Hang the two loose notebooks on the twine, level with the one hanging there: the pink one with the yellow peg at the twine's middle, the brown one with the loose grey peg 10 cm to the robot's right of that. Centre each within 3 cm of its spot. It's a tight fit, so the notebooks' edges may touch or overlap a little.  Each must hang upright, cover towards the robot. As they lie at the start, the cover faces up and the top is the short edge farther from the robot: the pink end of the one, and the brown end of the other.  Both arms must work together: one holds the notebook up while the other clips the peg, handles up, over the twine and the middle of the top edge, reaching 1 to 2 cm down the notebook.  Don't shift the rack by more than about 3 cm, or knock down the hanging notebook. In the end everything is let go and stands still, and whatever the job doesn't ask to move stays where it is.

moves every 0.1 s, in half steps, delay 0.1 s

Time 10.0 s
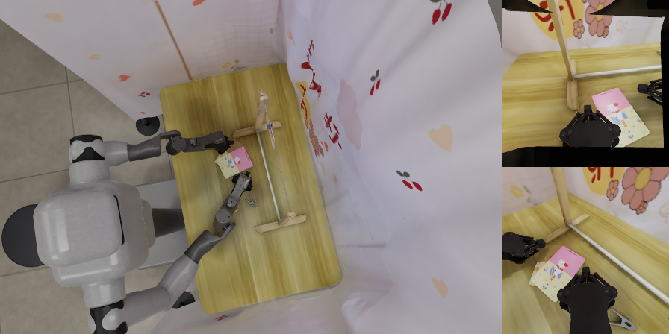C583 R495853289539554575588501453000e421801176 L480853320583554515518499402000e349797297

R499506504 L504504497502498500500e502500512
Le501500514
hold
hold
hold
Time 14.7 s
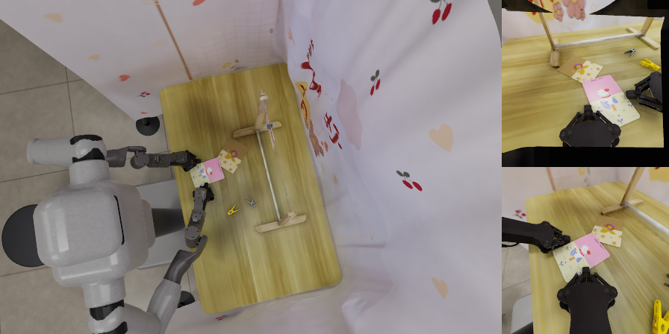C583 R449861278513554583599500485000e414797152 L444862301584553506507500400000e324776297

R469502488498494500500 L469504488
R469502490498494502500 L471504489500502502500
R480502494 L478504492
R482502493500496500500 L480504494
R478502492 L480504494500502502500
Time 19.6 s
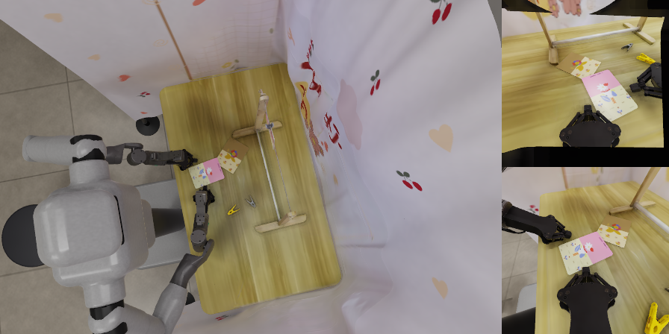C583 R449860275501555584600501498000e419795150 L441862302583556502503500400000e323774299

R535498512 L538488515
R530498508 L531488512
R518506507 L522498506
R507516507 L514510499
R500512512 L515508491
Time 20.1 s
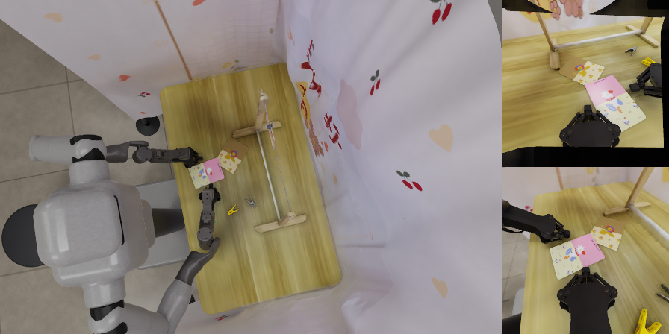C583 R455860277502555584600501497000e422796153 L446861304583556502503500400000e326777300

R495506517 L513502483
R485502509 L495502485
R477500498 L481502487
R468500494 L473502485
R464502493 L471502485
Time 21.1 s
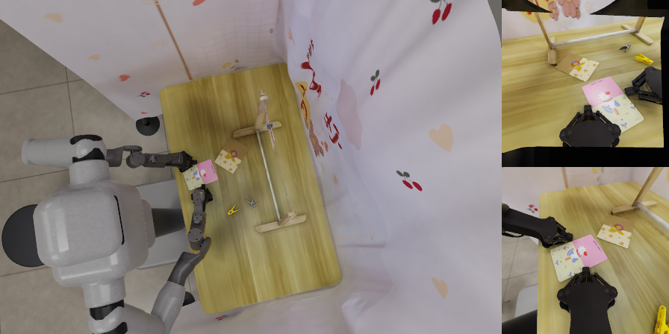C583 R446862277503554584600500496000e417796151 L440862300584554503503501400000e323773297

R466502492 L473502487
R468502492 L475502486
R470502494 L477502488
R475502495 L480502490
R475502495 L482502489
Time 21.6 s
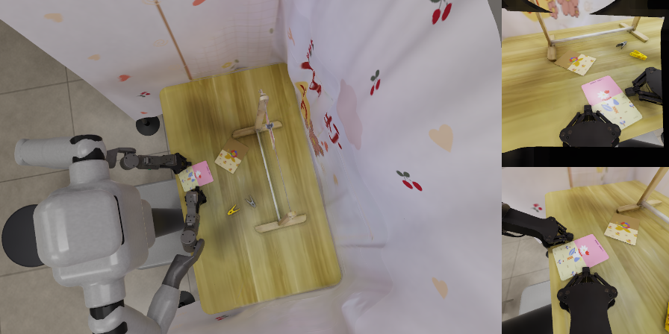C583 R439862275503554584600500496000e414795148 L434862298584554503503501400000e320769296

R475504495 L484502489
R477504494 L484502491
R479502496 L486502490
R479502496 L486502490
R481502498 L488502492
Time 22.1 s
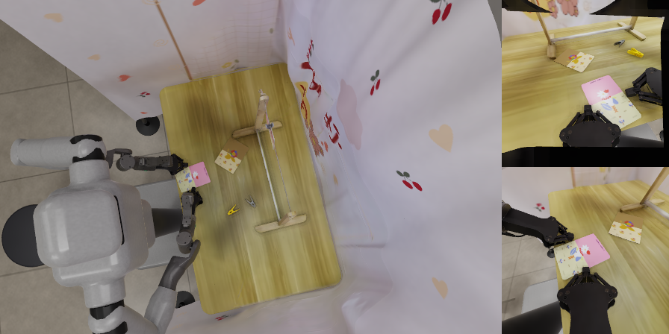C583 R436862274503554584600500496000e412795147 L430862297584554503503501400000e319767295

R483504497 L490502492
R483504497 L490502492
R483502497 L490502492
R483502497 L490502492
R485502497 L492502491
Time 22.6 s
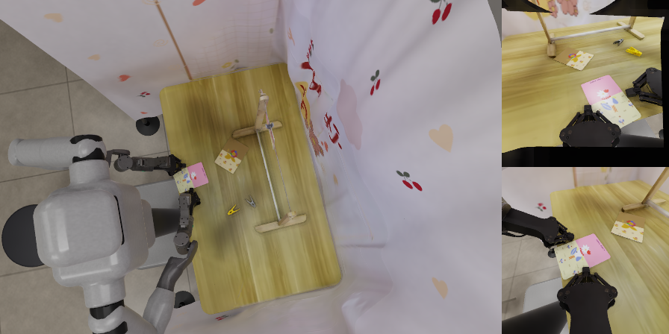C583 R433862273503554584600500496000e411794146 L428862296584554503503501400000e318766295

R487504498 L493502493
R487504498 L493502493
R485502499 L492502491
R485502497 L492502491
R485504497 L492502491
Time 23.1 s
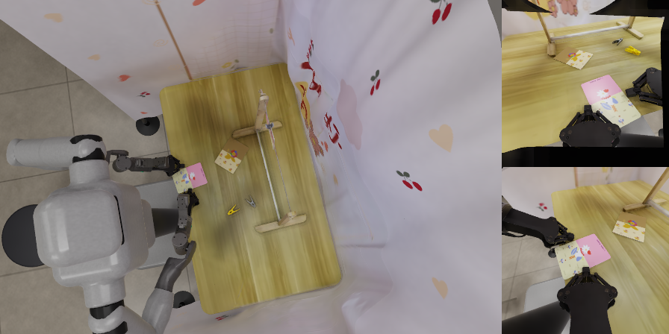C583 R432861273503554584600500496000e410794145 L427862296584554503503501400000e318765295

R485504497 L493502493
R485504497 L491502494
R485504497 L490502492
R487502498 L495502493
R490502500 L497502494
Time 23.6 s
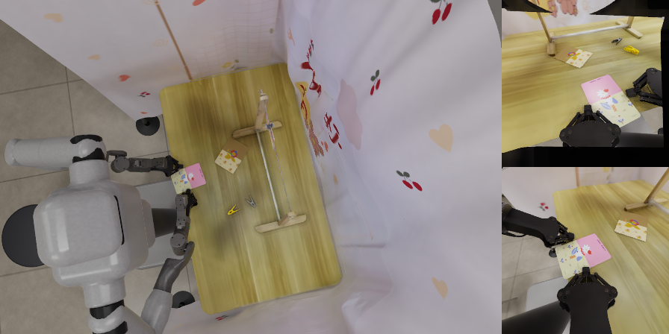C583 R430862272503554584600500496000e410794144 L425862295584554503503501400000e317764294

R492502500 L497502494
R494502499 L499502494
R494502499 L499502494
R494504499e490502502 L499502494
R494502499 L499502494
R496502501 L499502494
L499502494
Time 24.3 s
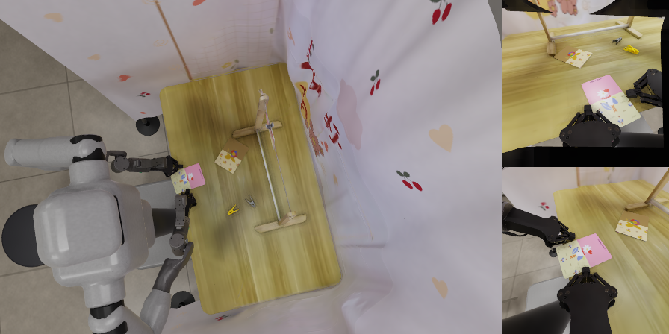C583 R429862272503554584600500497000e408794144 L425862295584554503503501400000e317764294

L499502494
L499502494
R485502499 L490502492
R475502495 L482502489
R466502492 L475502486
R470502494 L479502488
R484492491 L487494496
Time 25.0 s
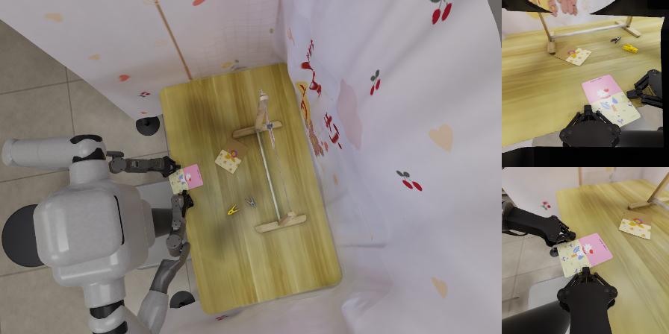C583 R426862271503555584600500496000e407793143 L422862295584554503503501400000e316762294

R495484487 L493486503
R507462482 L497462515
R513446481 L500440522
R520452488502500500514 L499454515505506495514
R527470495500502500507 L495478507511510492508
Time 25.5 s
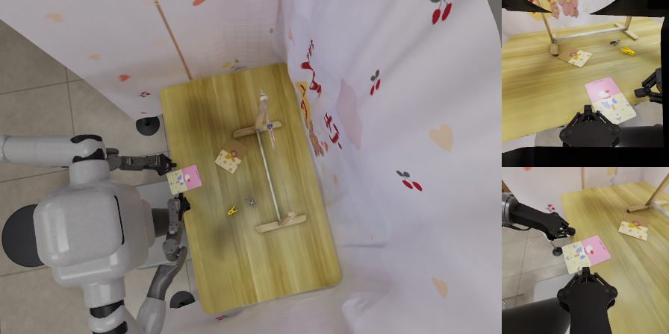C583 R424855267501555584600502498001e407790138 L419856296583555502502500400001e314755296

R534478496498504500505 L495490505513512491505
R534476497498504502500 L491492506513510493500
R528482499 L495492507509506496500
R528482499500502500500 L495494505509508496506
R530482496498504502500 L495492505513512493507
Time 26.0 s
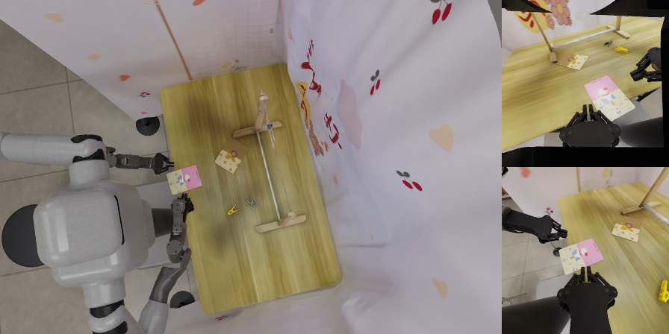C583 R429850266501556583600504496006e408789137 L417853296586551499493510401006e313753297

R536478497 L493492505515512493505
R534476497498504500500 L493492505515510493500
R524484497 L497494505507506495500
R524484497498504500509 L494496503507508495506
R528484497496504503509 L494494503513512493506
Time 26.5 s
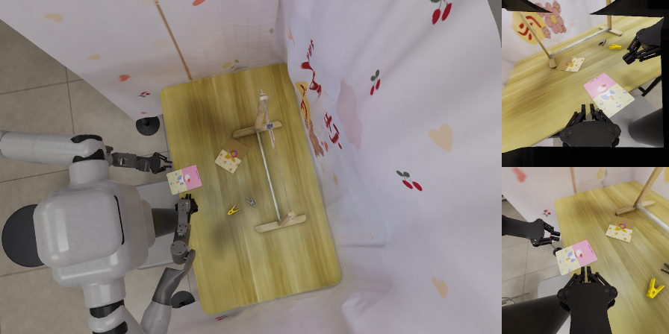C583 R433846265501558581600507494007e410788136 L414852296588548496485520403012e313752299

R534478497498506502506 L491494504515512493500
R532480498 L493494503513510493500
R532480498496506503505 L491496504513512493506
R534480496494506503505 L490496502517514491506
R536476499496506503500 L490496502517514493500
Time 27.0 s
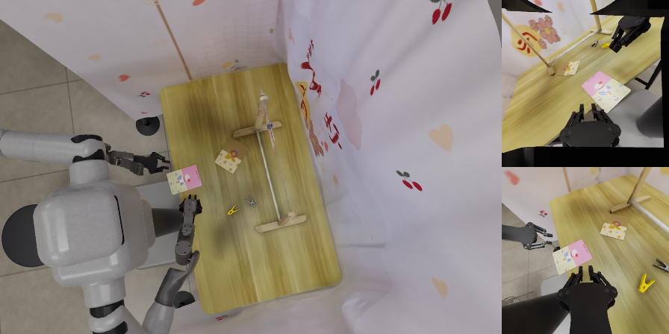C583 R439843264502561579599510490017e412788136 L411852296589544492475533409021e313752299

R526484499 L496496503511508494500
R529484501498506500505 L496496503513510491507
R530482498494508503505 L492500500517516491507
R535480499494508503500 L492500502517514493500
R536482499493508503506 L492500500519516490507e501510484
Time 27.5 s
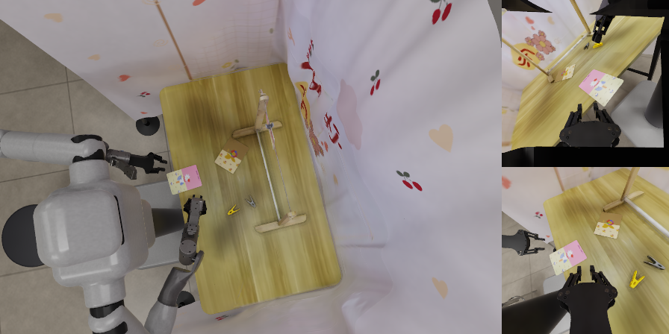C583 R443840263502565576598513485022e413789138 L408852295590541487467544417029e313752299

R538484497491510504505 L491500498520518490506e503514483
R535484499494510503500 L494502503517512491500
R532488498493510503506 L496502499517514491507
R536492495487512507505 L493506495520520488507
R531490500491508504500 L498504500515514491500
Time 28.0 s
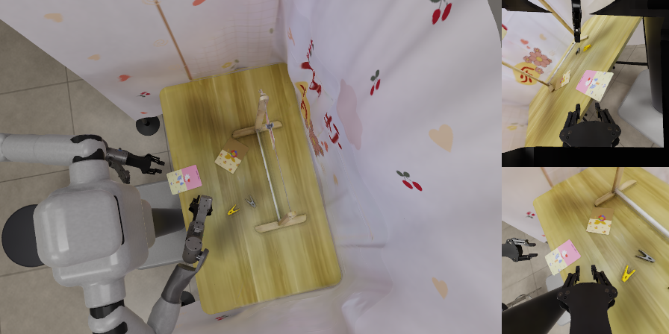C583 R449839262504571570596517477029e415791141 L405853293590538480459560431037e314754297

R531494500490510502505 L498506500515514491507
R534502496485512505505 L497508493520520488506
R528498499489510504500 L499508496517514491500
R532500498489510504506 L502506498514512489500
R531506494483512507506e582478503 L501508494516516487500
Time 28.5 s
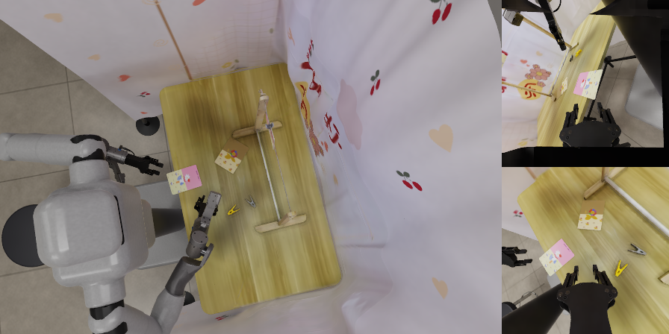C583 R455839261505580560592520466037e419794149 L402856291589534471455574449047e315758298

R535506493484508503500 L501510496514514489500
R537510489482508501505e590464503 L505508495514514489500
R539512489480508504500 L504508491516516489500
R539510490480508502500 L507508493514514487500
R538510495480508504500 L507506493514514487500
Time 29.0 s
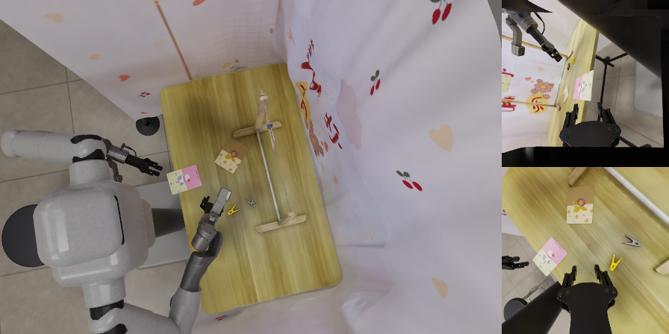C583 R460842258503588547587520456045e436789151 L401858289588531464457584467047e317762302

R534512496480506504500e563472529 L507506493514514487500
R537512493480508504500 L509506494514514487500
R530506496488506500500 L507506497508508490500
R526506497488504502500e543472520 L510504498508508490500
R527510493483506505500e556460526 L509504494510510490500
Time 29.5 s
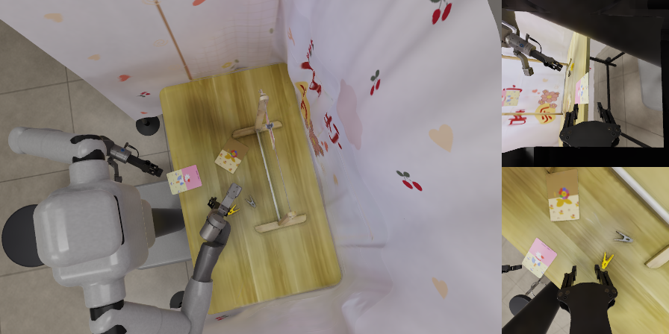C583 R466845257501594534584517449046e446785158 L401860287587527458462590480047e320766305

R541508492480506502500 L511502496512512488500
R532506496484504501500 L509502496510510488500
R528506497488504502500 L512502500508508490500
R526506495488504502500e545454524 L512502498508508490500
R526506495488504502500e549446523 L510500498506506491500
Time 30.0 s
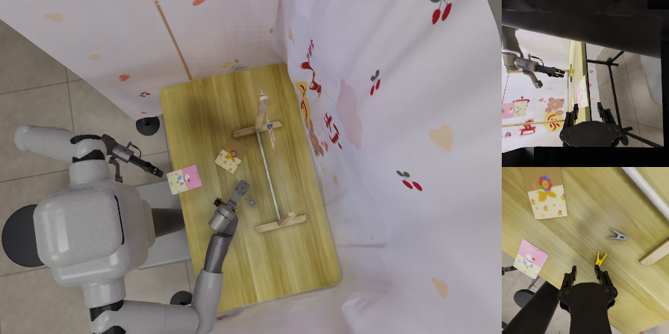C583 R471848255496598519581514443046e456778165 L402861286585524453470595493047e322770307

R531502494487502498500 L510500498506506491500
R526502497490504500500 L510500498507506493500
R520502498490504502500e527464525 L510500500505506493500
R516502499494502501500e528458519 L508500500503504495500
R522500498493500497500 L508500500503502495500
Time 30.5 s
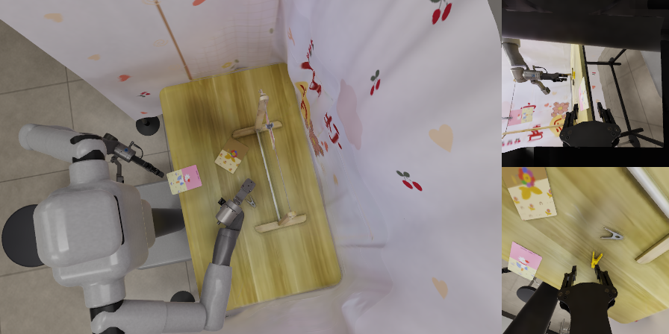C583 R474850254493599511579512440046e464769170 L403861285584521450475597500047e324772308

R518500497494502499500 L508500500503502495500
R514500499494502501500 L508500500503504493500
R514500499494502501500e522460520 L508498500503504493500e509506515
R514500499e525456522 L508498500e507502515
R522498496495500497500 L508498498502502498500
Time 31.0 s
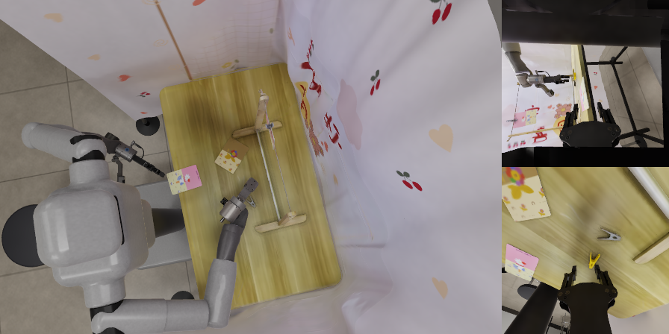C583 R476851253491599506578511439046e468763174 L403862285583520448479598504047e325773310

R516498499494500499500 L508500498503502495500
R511498502 L508500500503502495500
R513498502496502499500 L508498500501502496500
R510500500e512472518 L508498498502502498500
R511500502496500501500e514468520 L508500500502502498500
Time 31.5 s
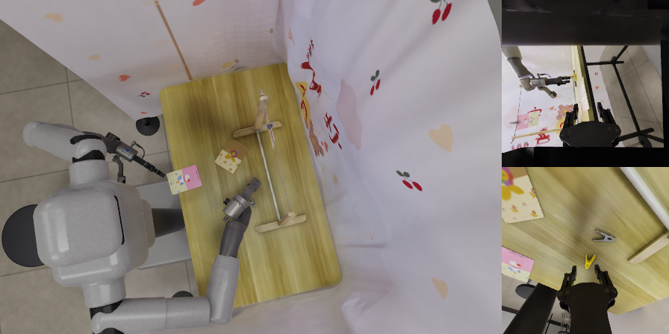C583 R478852252491600501578508438046e470759178 L404862285583519447482598506047e326773311

R516498497 L508498500503502495500e509504515
R514498499496502499500 L508498500503502495500e509504517
R510500500 L504500497502504498500
R511500502496500499500 L506500499502504498500
R508500500e507478517 L506500501
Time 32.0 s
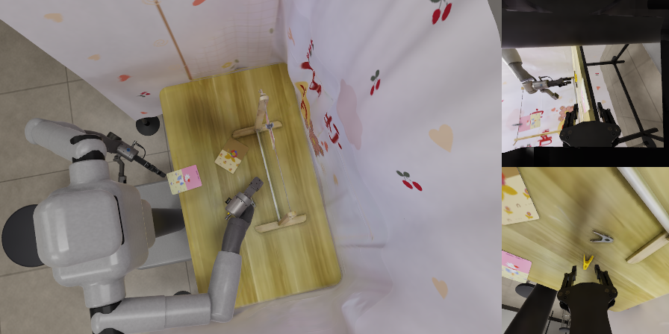C583 R480852251490600498578506437046e471755181 L404862285582518446484598509047e327774313

R507498503e507478513 L504498501
R510494500
R507496503
R505496503
R503496504
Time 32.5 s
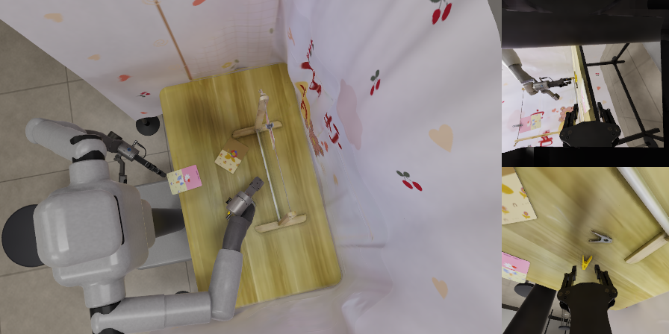C583 R481853251490599496578505437046e472753183 L405862285582518446485598509047e327774313

R503498504
hold
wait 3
R502510500500504500500 L511502494497500493500
R504522499500508500500 L522504488494498489500
R504530497500510502500 L528508485494496489500
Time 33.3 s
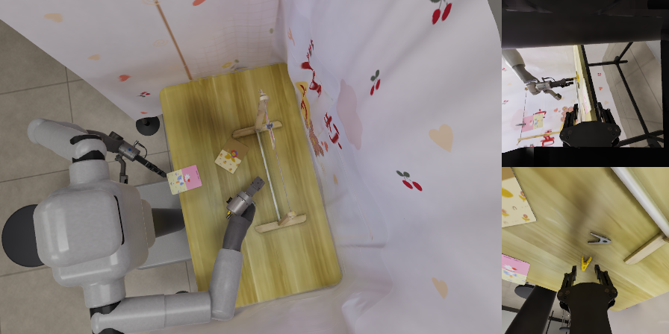C583 R482853251491600497577505436046e472753183 L407861285582514445488599508047e329776313

R502530498500508502500 L524508485492498489500
R500530498 L520506486492500489487
R496530501 L520504486494500489487
R496522499 L512504489497500493491
R496514499500502500490 L507504495497500496486e516510511
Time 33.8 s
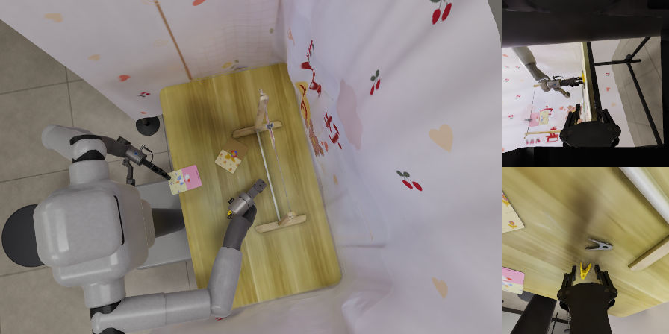C583 R482860251490600497574505433046e470757184 L412862281584502445498600502035e335784310

R498510498500500500490 L503502495497498496487e513506514
R498508498498500500460 L499502494498500498470
R498504498498500502463 L497504496498502500477
R497502496500500502476 L498502500500500502489
R497502496500500500490 L498502500
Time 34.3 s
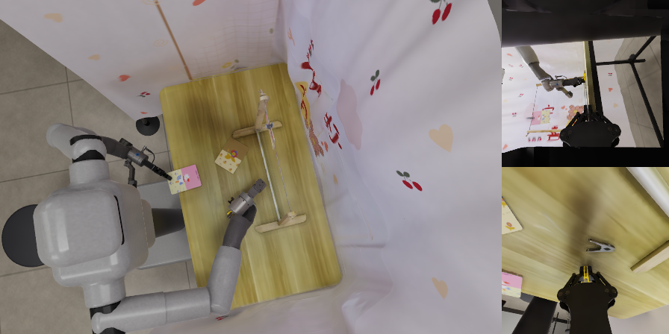C583 R482862252490599498574506432011e470758185 L413862281584499446501600500001e337785312

R497490496500500500490e506486499 L496486499
R498478498500500500490e508478498 L498472500
R506438497 L498452500501500494499
R504404497 L498438500504500489499
R508430500 L498460500503500493499e485474519
